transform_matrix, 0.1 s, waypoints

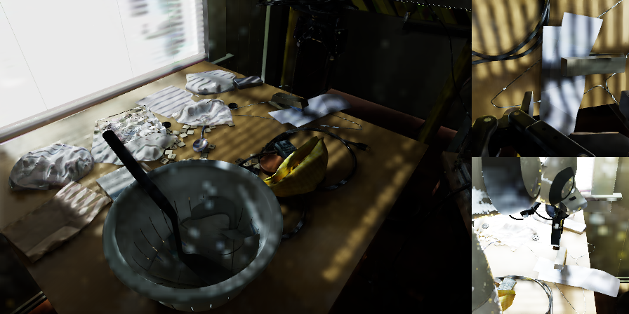R 480 -353 187, 4 0 -100, 83 -56 3, 88. Camera 480 483 521, 19 -74 -64, -97 -26 1
matrix: 0.556 0.831 0.036 0.480 0.831 -0.556 0.001 -0.353 0.021 0.029 -0.999 0.187; gripper: 0.088

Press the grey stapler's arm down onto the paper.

done
